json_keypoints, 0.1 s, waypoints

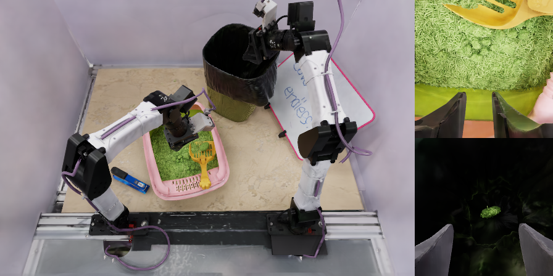R 495 -145 346, 59 65 -49, 74 -67 -1, 59. L 249 106 143, 7 -20 -98, -93 -36 1, 27. Camera -163 1 946, 48 0 -88, 0 -100 0
{"right": {"points": [424.8, -223.3, 404.6, 466.0, -118.9, 346.6, 524.2, -172.0, 346.0]}, "left": {"points": [240.5, 130.7, 260.6, 227.2, 98.0, 143.6, 270.6, 114.8, 143.2]}}

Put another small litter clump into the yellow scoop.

{"right": {"points": [424.2, -222.9, 403.9, 466.0, -118.6, 346.1, 524.4, -172.2, 346.0]}, "left": {"points": [241.8, 143.3, 202.0, 226.5, 115.5, 83.6, 271.3, 137.4, 83.2]}}
